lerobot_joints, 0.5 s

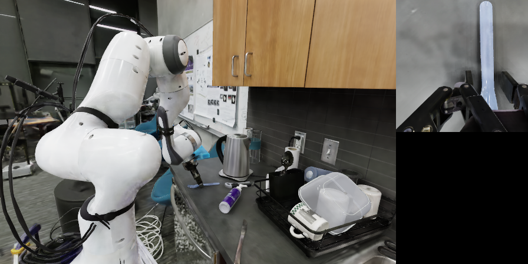R joints 35 34 -7 -123 -61 162 -65, 516 255 13, 36 -19 -91, -46 -89 0, 41. Camera -98 -408 519, 65 72 -24, 74 -67 -1
{"j1.pos": 35.1, "j2.pos": 33.9, "j3.pos": -7.4, "j4.pos": -123.3, "j5.pos": -61.0, "j6.pos": 161.8, "j7.pos": -65.1, "grip.pos": 46}

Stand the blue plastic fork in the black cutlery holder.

{"j1.pos": 36.2, "j2.pos": 34.5, "j3.pos": -8.8, "j4.pos": -123.1, "j5.pos": -64.1, "j6.pos": 162.3, "j7.pos": -62.3, "grip.pos": 45}
